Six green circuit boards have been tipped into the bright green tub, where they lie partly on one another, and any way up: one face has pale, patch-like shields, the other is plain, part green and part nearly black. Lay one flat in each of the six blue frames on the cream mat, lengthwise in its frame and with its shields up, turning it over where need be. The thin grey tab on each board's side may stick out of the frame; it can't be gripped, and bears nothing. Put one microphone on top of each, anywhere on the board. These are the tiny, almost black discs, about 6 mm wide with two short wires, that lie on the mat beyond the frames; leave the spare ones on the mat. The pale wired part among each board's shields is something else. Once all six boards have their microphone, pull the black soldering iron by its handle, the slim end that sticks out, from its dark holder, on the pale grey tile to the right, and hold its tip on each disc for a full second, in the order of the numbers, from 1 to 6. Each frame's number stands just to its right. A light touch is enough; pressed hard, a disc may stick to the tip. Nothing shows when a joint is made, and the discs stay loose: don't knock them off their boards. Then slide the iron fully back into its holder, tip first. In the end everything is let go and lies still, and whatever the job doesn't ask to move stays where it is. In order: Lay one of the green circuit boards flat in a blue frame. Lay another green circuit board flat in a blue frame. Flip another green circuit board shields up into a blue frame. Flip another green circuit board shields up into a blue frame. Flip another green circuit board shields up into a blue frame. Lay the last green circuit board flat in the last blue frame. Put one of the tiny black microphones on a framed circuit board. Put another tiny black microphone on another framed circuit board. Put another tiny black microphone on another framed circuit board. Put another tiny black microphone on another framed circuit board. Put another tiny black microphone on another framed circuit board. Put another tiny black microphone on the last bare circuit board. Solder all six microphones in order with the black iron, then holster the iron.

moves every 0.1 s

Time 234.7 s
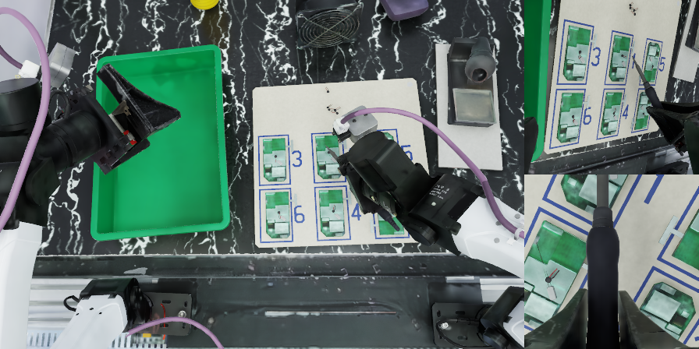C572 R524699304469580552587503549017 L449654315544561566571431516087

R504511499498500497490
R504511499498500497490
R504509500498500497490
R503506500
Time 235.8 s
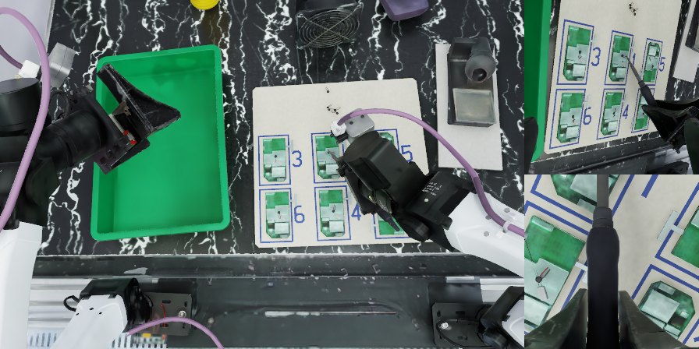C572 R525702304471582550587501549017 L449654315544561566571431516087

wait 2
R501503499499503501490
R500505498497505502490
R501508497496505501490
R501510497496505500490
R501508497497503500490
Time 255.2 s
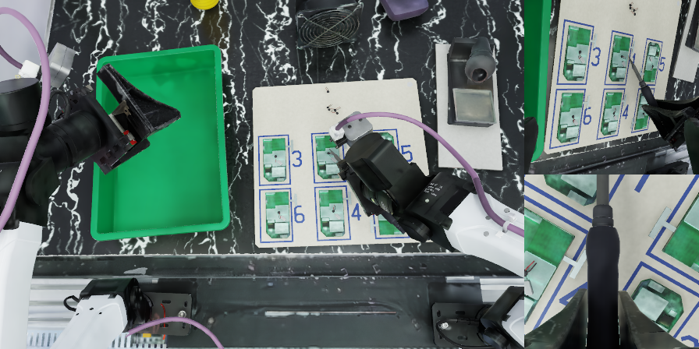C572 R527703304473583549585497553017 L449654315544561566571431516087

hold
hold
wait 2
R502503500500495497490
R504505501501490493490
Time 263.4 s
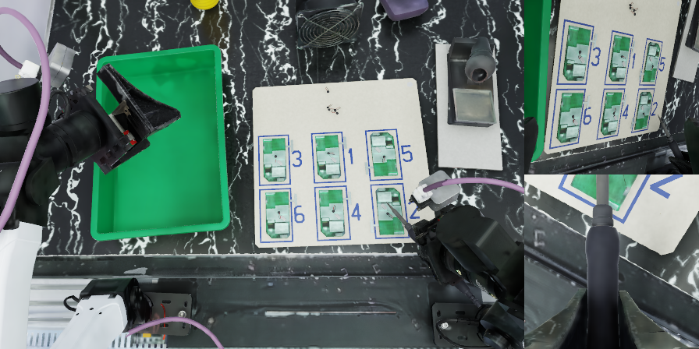C572 R549696275468583546587506550017 L449654315544561566571431516087

R497498501
R497497502
R497497502
R497497502
R498497502
R498496502
R498497502
R498497502
R498497502
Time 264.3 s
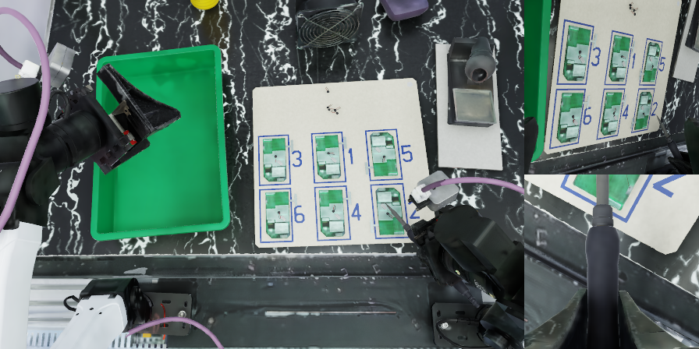C572 R549696275468583545587506549017 L449654315544561566571431516087

R498497502
R499497502
R499497501
R499498501
R499498501
R500498501
R500498501
R500498501
R499498501
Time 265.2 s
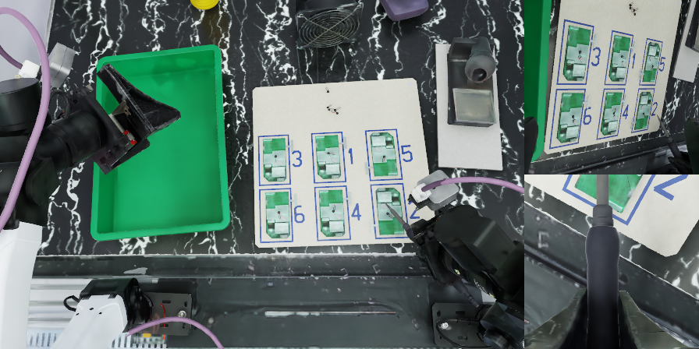C572 R549696275468583546587506549017 L449654315544561566571431516087

R500502499498500498490
R501506498496500496490
R503510497495500494490
R503512497494500493490
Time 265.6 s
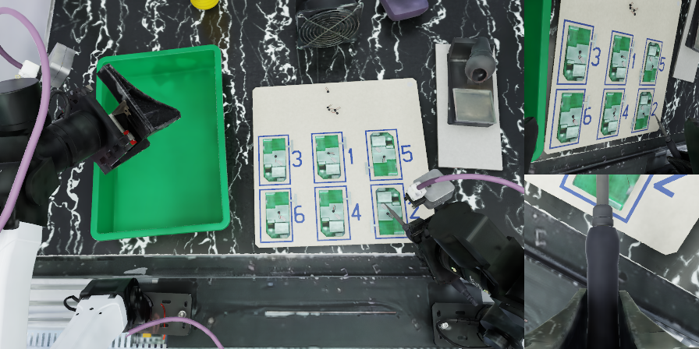C572 R549697275471585543587505549017 L449654315544561566571431516087

R503511496494500494490
R503511496495500494490
R502508497496500495490
R502505498498500497490
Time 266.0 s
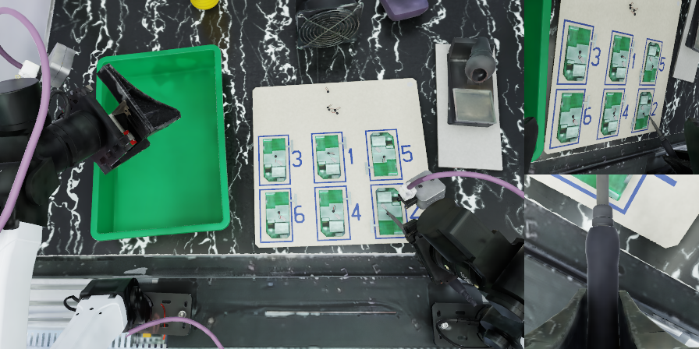C572 R549700274475589539587503550017 L449654315544561566571431516087

R502503499
hold
R502501499
R502501499
R502501499
R502501499
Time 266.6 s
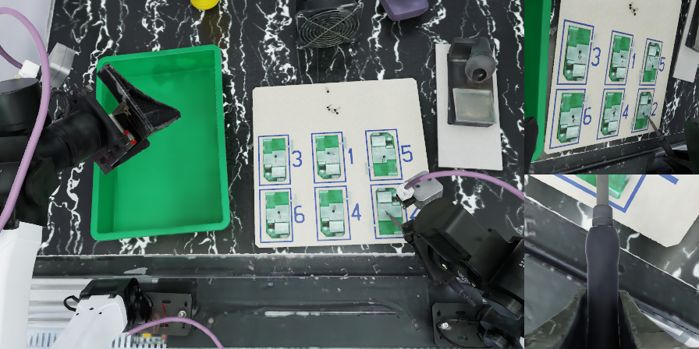C572 R549700274476589538587502550017 L449654315544561566571431516087

R502501499
R502501499
R503501500
R503501500
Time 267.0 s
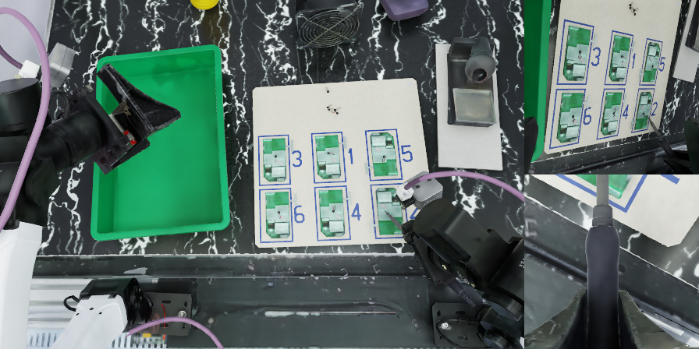C572 R549700274476589538587502549017 L449654315544561566571431516087

R503501500
R502501500
R502501499
R502501499
R502501499
R502501499
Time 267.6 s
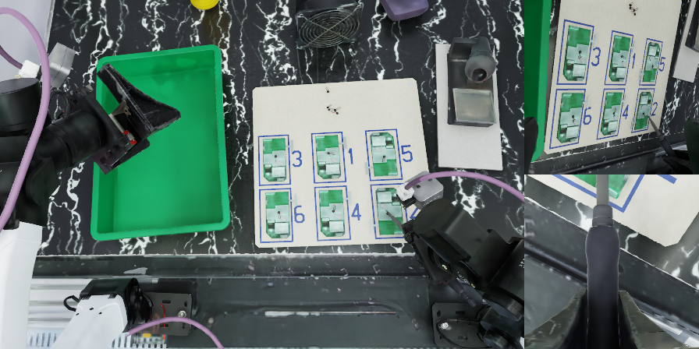C572 R549700274477589538587502549017 L449654315544561566571431516087

hold
R500502498498502500490
R500503498497503500490
R501506497496503499490
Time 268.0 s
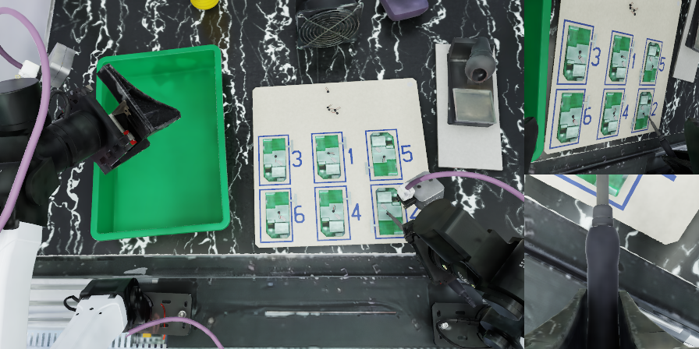C572 R550701274477590538587502548017 L449654315544561566571431516087

R501508497495503497490
R501506497496502498490
R501505498497501498490
R500502499
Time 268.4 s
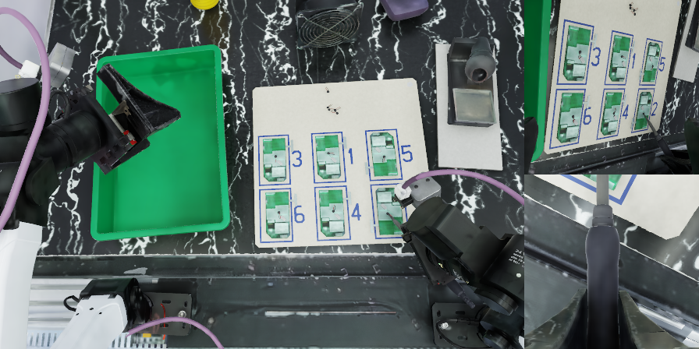C572 R550702273480592535588501547017 L449654315544561566571431516087

hold
hold
hold
hold
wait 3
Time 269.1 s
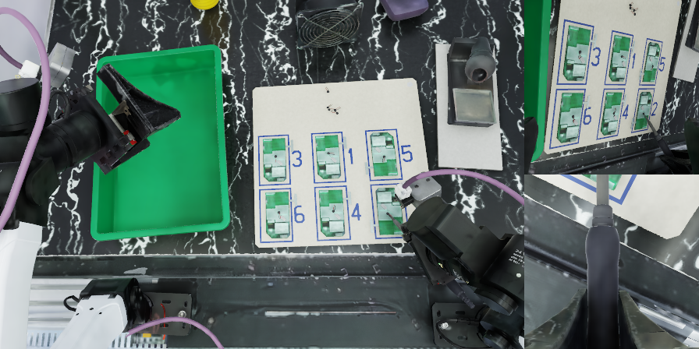C572 R550702273480592535588501547017 L449654315544561566571431516087

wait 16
R497491502505500506490
R495480505510500511490
R487466509510500512490
R481457512507500509490
R471466517503499504490
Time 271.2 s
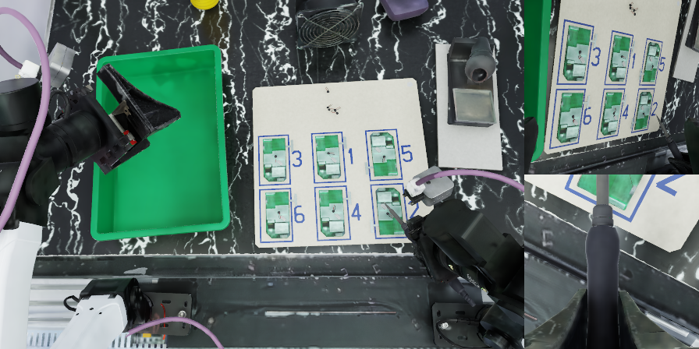C572 R546693276471585543588507547017 L449654315544561566571431516087

R463477522
R459490524
R456493528504501503490
R452488533507501505490
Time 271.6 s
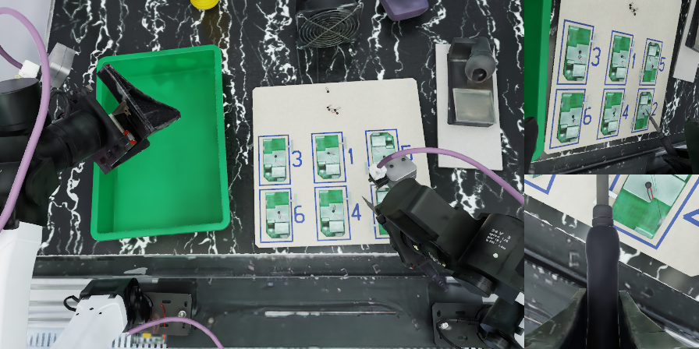C572 R537694280475589537588504548017 L449654315544561566571431516087

R449484536509501507490
R448484536508501507490
R448486536508501507490
R449486535507501506490
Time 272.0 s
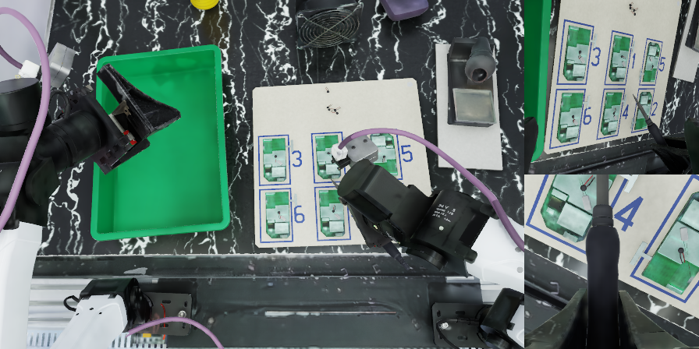C572 R524694288473588539587505549017 L449654315544561566571431516087

R449486534507501506490
R451486533507501505490
R455486530507501505490
R464487524506501505490
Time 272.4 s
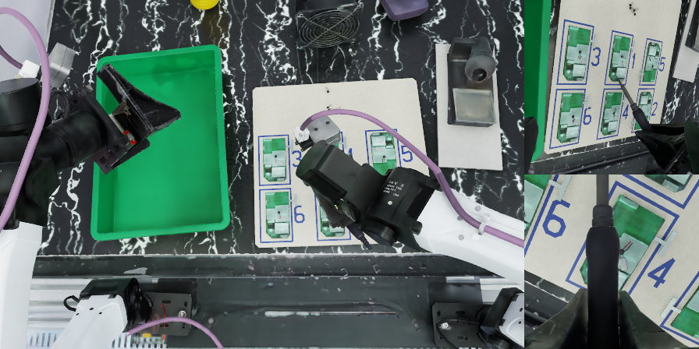C572 R511694296472587541587505549017 L449654315544561566571431516087

R470491521505501504490
R475494518504501503490
R477496516504500502490
R480496514504500502490
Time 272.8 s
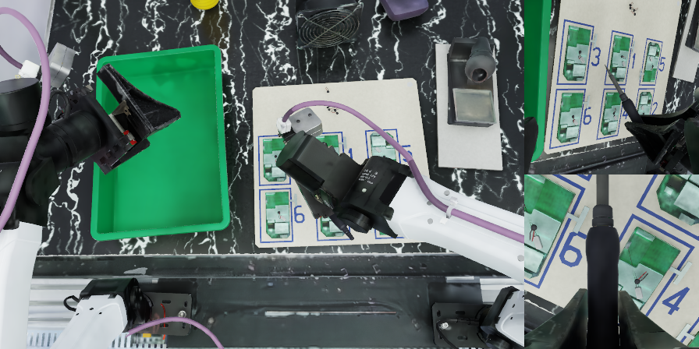C572 R505696299472587540587505549017 L449654315544561566571431516087

R482494512504500502490
R483492512504500502490
R483492512504500502490
R484492512504500502490
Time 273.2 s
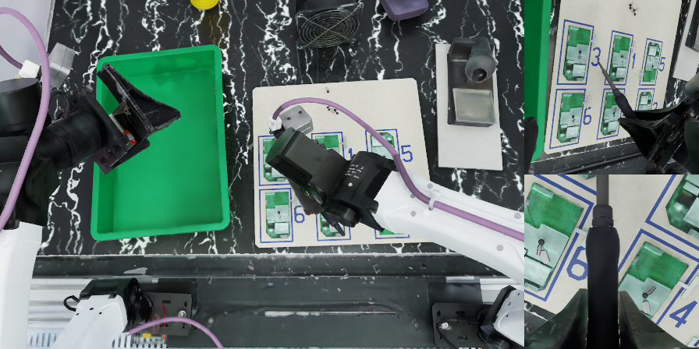C572 R503697301473588540587505549017 L449654315544561566571431516087

R485493511504500501490
R487492509504500502490
R489491508504500502490
R492490506504500502490
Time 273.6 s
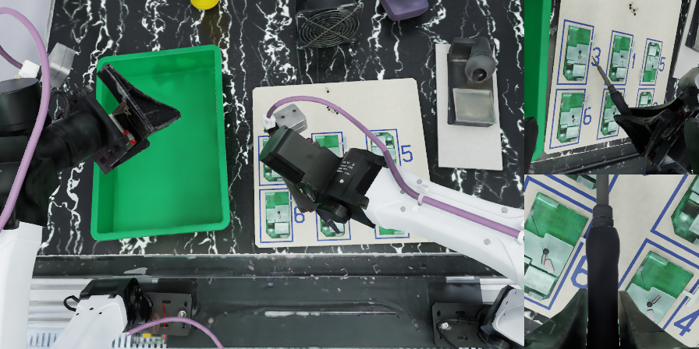C572 R501698302473588540587504549017 L449654315544561566571431516087

R492490506504501502490
R492490506504501502490
R492490506504501502490
R494491506504500502490
R496495504
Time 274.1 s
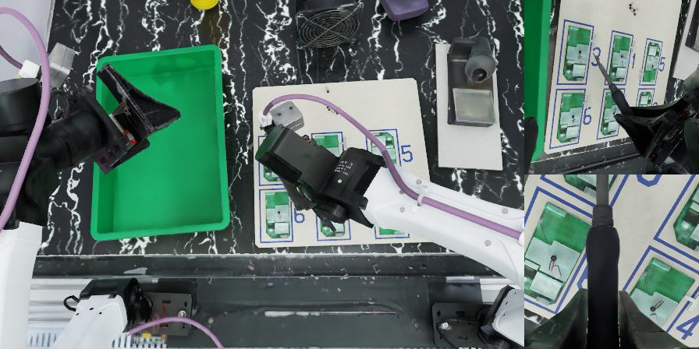C572 R499696303472586542587504549017 L449654315544561566571431516087

R499498503
R499498501
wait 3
R500504499499500499490
R500508499498500498490
R501511498498500497490
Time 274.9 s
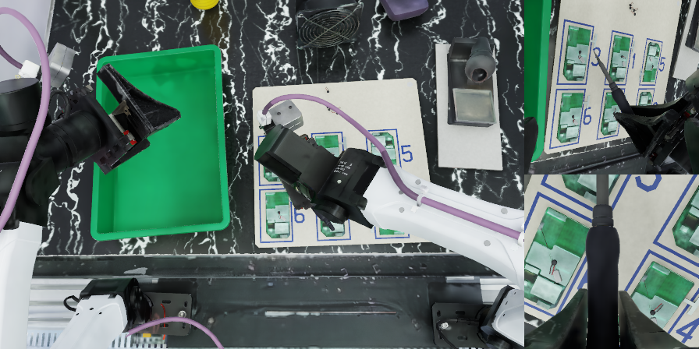C572 R499696303472586543587504549017 L449654315544561566571431516087

R501513498497500497490
R501513498497500497490
R501512498497500497490
R501513498497500497490
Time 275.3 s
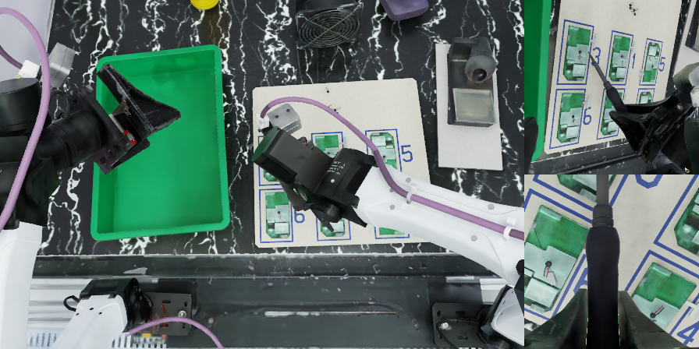C572 R499699303475588541587502549017 L449654315544561566571431516087

R501510498498500498490
R501506498
R500504498
R501503498
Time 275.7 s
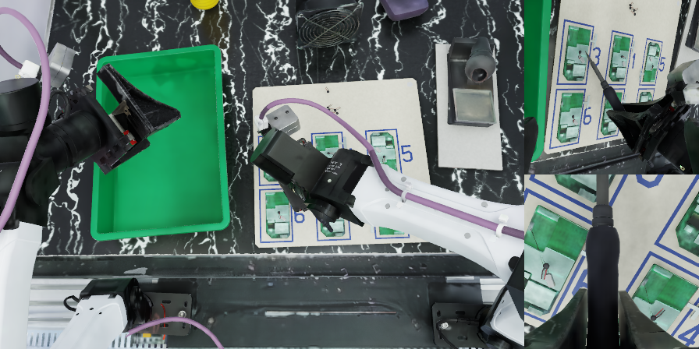C572 R499700303476588541587502549017 L449654315544561566571431516087

R501504498
R502504498
R502504498
R502504498
R502503498
R502503498
R502503498
R502503498
R501502499
R501502499
R501502499
R501501499
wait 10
R502503498499499498490
R503506498499499497490
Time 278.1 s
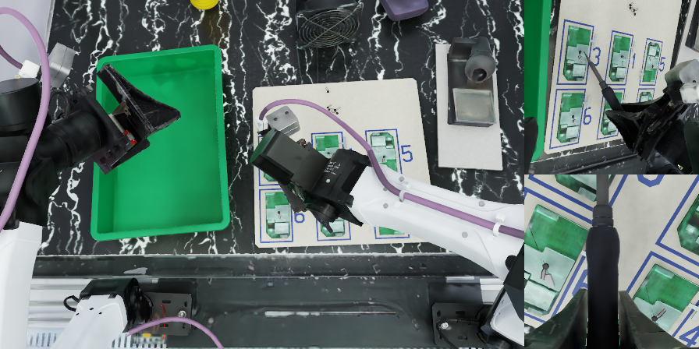C572 R499701303476588540587501549017 L449654315544561566571431516087

R503509498499499497490
R503510498498499496490
R503509499499499497490
R502506499
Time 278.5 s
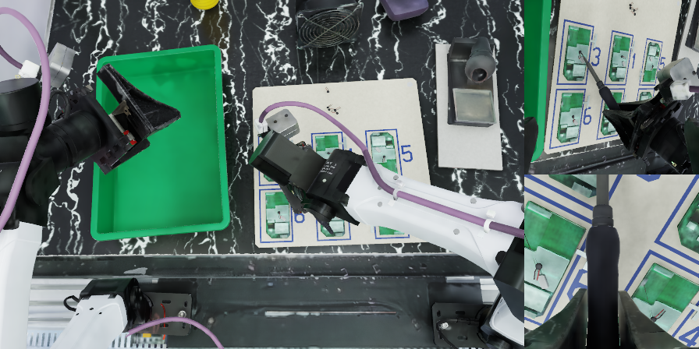C572 R500703302478590539587500549017 L449654315544561566571431516087

R501503499
R501502500
R501502500
R501502500
hold
R501502500
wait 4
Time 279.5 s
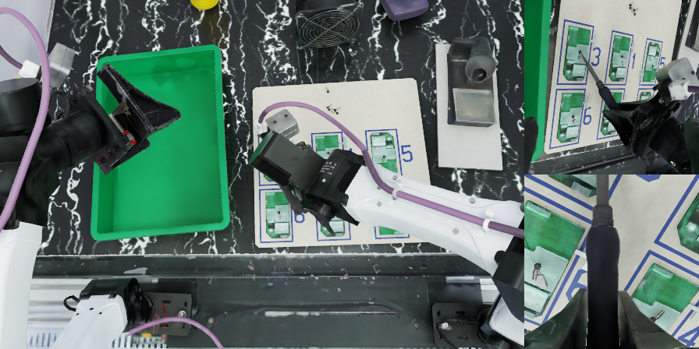C572 R500703302478590539587500549017 L449654315544561566571431516087

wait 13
R498485501502500504490
R497471502505500507490
R505458493505500508490
R513445484505500509490
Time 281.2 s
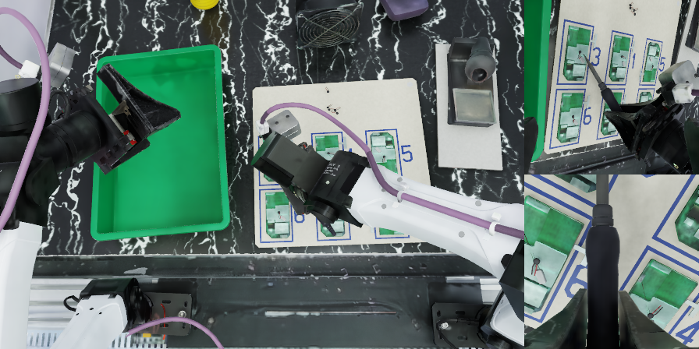C572 R501701301477589540587500550017 L449654315544561566571431516087

R521451474505500510490
R527466468504501509490
R533486463502502507490
R524494474501502505490
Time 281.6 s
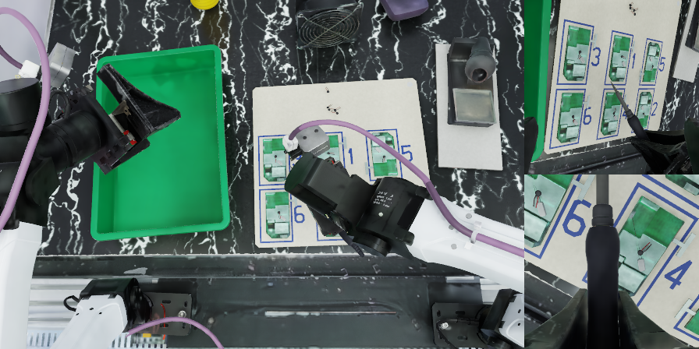C572 R510694291471586541586504552017 L449654315544561566571431516087

R521492477501503507490
R518489479503503508490
R520490476503503509490
R517488478503503509490
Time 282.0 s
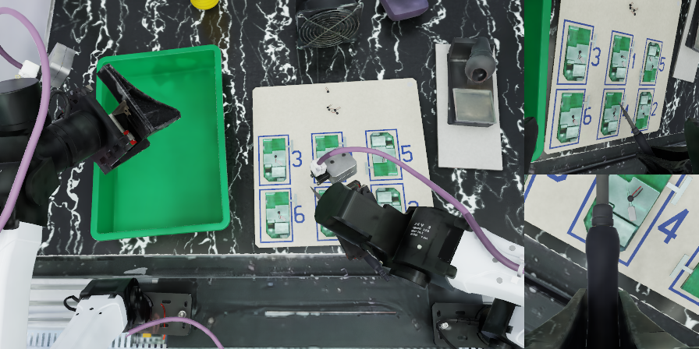C572 R518695283468585541585507552017 L449654315544561566571431516087

R512491484502503507490
R510495489501503504490
R509500491500503502490
R509500492
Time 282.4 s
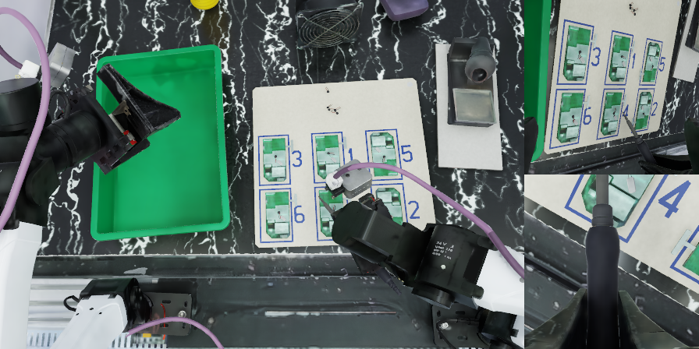C572 R521696279467585542586508551017 L449654315544561566571431516087

R508498494501503501490
R506496495501502501490
R505495496501502501490
R506496495
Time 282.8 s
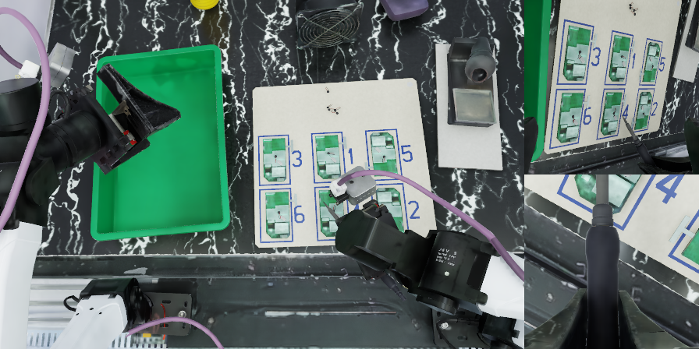C572 R523697277468585541586507551017 L449654315544561566571431516087

R507497495501503501490
R505495497501503502490
R503494499501503502490
R501493501501502502490
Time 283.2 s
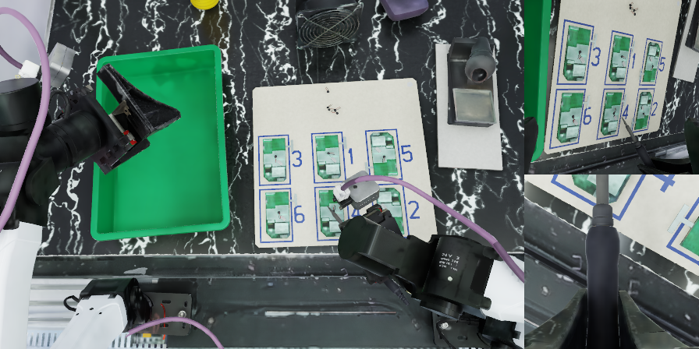C572 R524698275469586541586507550017 L449654315544561566571431516087

R501492501501502503490
R501492501501502503490
R501492501501502502490
R500493501
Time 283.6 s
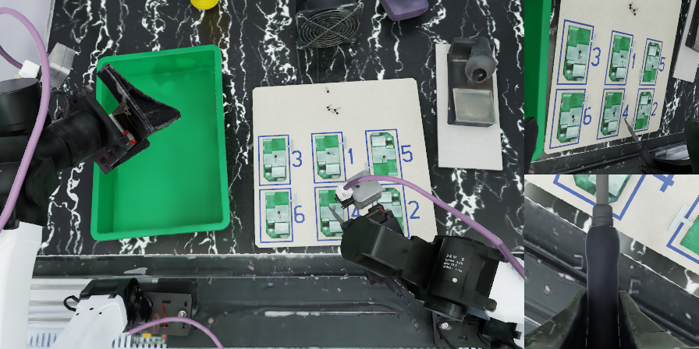C572 R524697275468585542586508550017 L449654315544561566571431516087

R500496501
R499497502
R498496502
R497496502
R497496502
R497496502
R497496502
R497496502
R497496501
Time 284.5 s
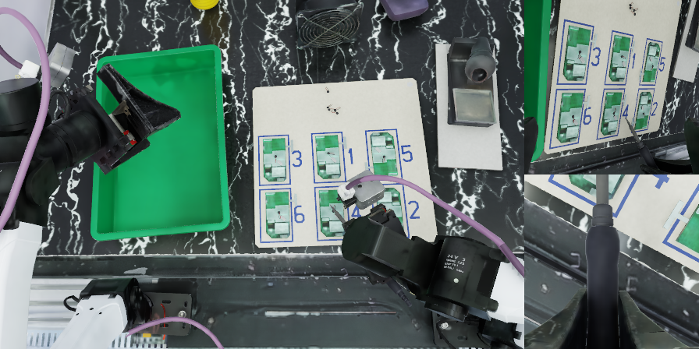C572 R525697275469585542587507549017 L449654315544561566571431516087

R497497501
R498498501
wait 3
R500505499499500499490
R501508499498500497490
R502511498498500496490
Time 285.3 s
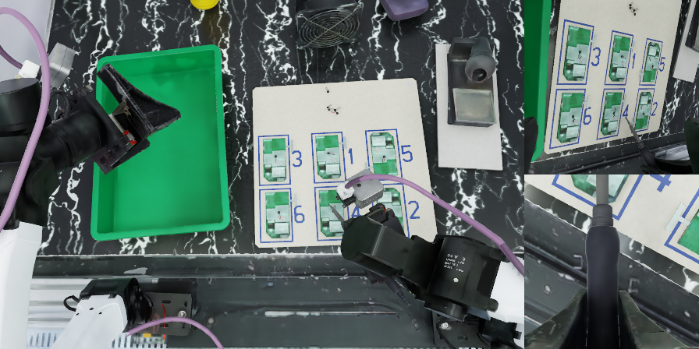C572 R525697275469585542587507549017 L449654315544561566571431516087

R502513498497500495490
R502513498497500495490
R502513498497500495490
R502512498498500495490
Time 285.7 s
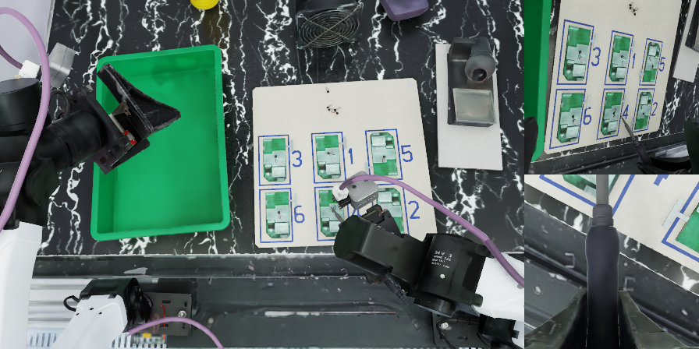C572 R525700275473588540587504549017 L449654315544561566571431516087

R501509498498500497490
R501506499
R500504499
R500503499
R500503499
R500503499
R500503499
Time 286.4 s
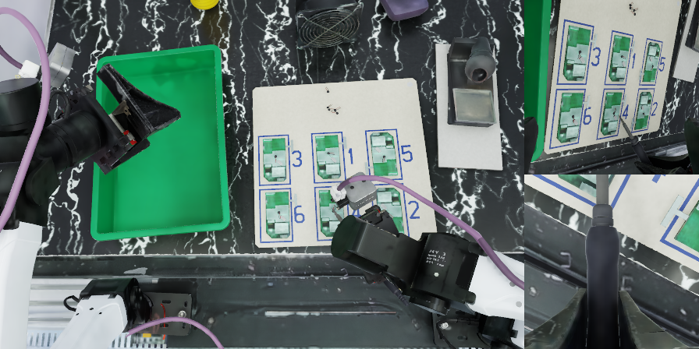C572 R526701275475588540587503549017 L449654315544561566571431516087

R500503499
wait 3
R501503499500496498490
R503505499501493495490
R505508499500493494490
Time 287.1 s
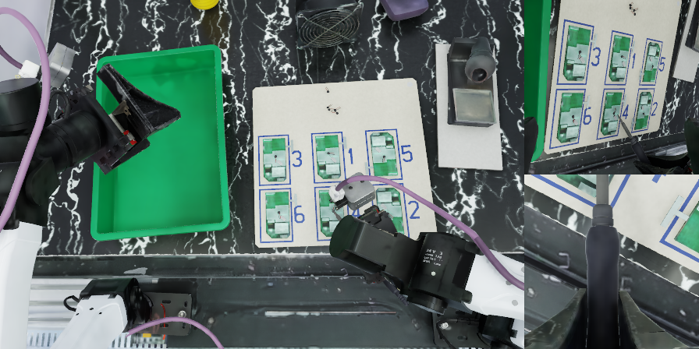C572 R526702275476589539587501550017 L449654315544561566571431516087

R505509499500494493490
R504507499500496495490
R503505499500497497490
R502502499500497498490
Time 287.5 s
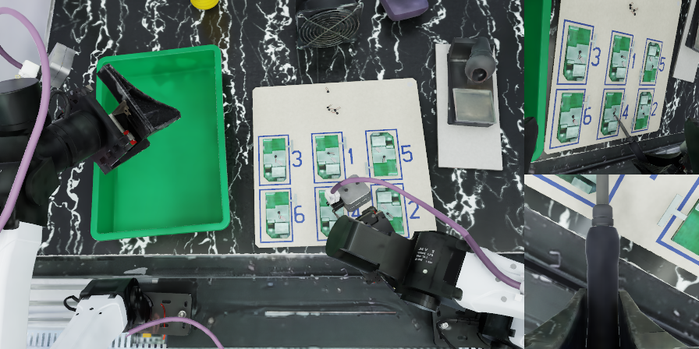C572 R526704275479590538586499552017 L449654315544561566571431516087

R502501499
R502501499
R502501499
R502501499
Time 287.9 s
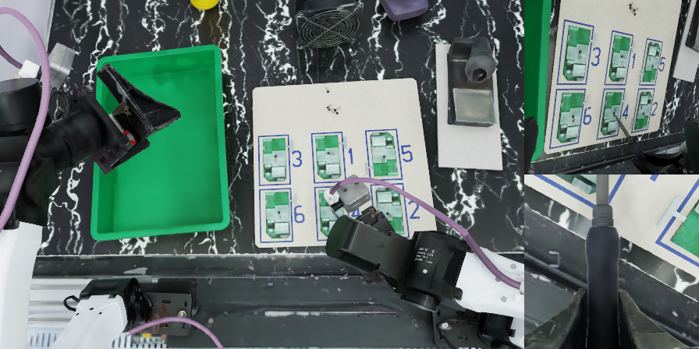C572 R526704275479590538585498553017 L449654315544561566571431516087

R502501499
R502501499
R501501498
R501501498
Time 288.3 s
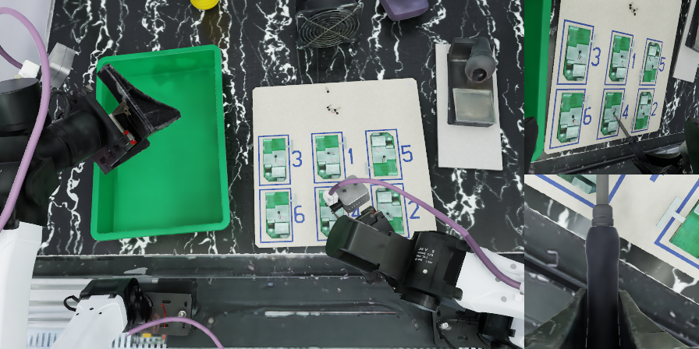C572 R527704275479590538584497554017 L449654315544561566571431516087

R501501498
R502501499
R502501499
R502501499
R501501499
R501501499
hold
hold
R502501499
R502501499
hold
hold
hold
hold
hold
hold
hold
hold
hold
hold
hold
hold
R501502499
R501502499
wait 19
R497487502502500505490
R494473503505500512490
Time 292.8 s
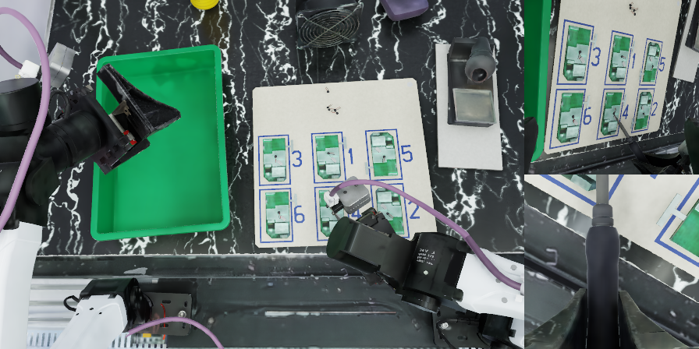C572 R527704275478590538584498554017 L449654315544561566571431516087

R503460513506501511490
R510449524507502510490
R519461534507502506490
R522471540507501504490
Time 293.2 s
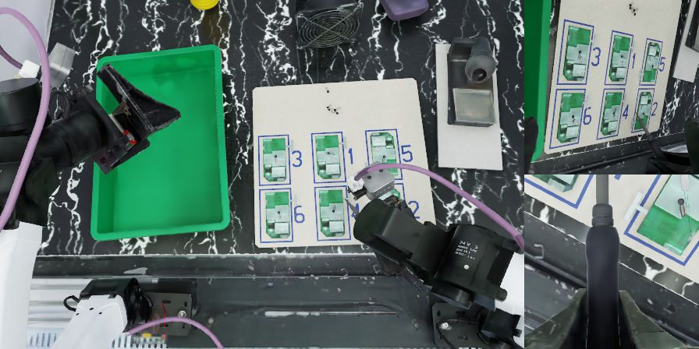C572 R533696279475588541587501549017 L449654315544561566571431516087

R522480541508498504490
R513483532508496504490
R513487532508495503490
R513489533509495503490
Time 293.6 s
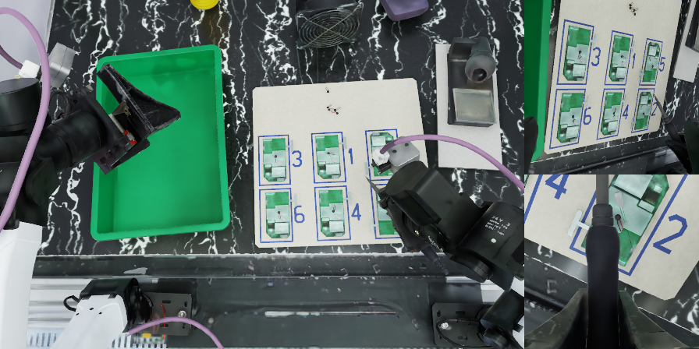C572 R541695287477587543588500547017 L449654315544561566571431516087

R515490536510496504490
R515489537511497504490
R504488528510495505490
R500489526509494504490
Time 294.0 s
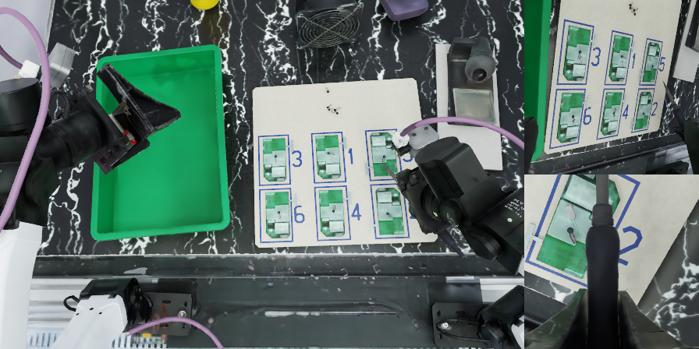C572 R548696293478587544589499546017 L449654315544561566571431516087

R499491524508495504490
R501494524507496503490
R501495524507497502490
R499494522507497502490
